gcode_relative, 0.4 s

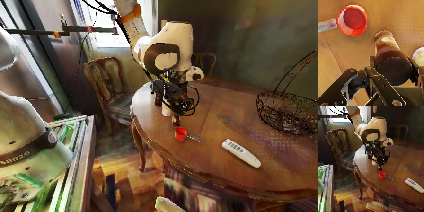R 505 60 95, 13 6 -99, -39 92 0, 50. Camera 255 -316 412, 31 78 -55, 93 -37 1

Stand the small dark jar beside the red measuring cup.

G91 G1 X1.3 Y-0.5 Z0.4 A0.0 B-0.1 C0.0 S71.5
